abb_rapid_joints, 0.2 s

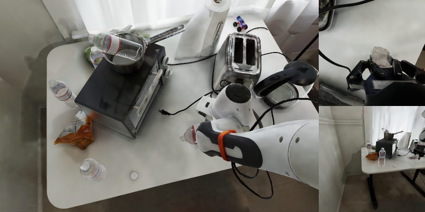R joints 4 20 -5 -133 1 154 -92, 520 -2 23, 1 1 -100, -100 -1 -1, 59. Camera 322 268 856, 40 -10 -91, -26 -97 0
MoveAbsJ [4.2,19.9,-4.7,-133.3,1.5,154.3,-91.8], vmax, fine, tool0;
g_MoveTo 59.2;

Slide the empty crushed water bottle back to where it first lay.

MoveAbsJ [7.7,18.4,-7.8,-135.6,2.0,154.9,-78.2], vmax, fine, tool0;
g_MoveTo 18.6;
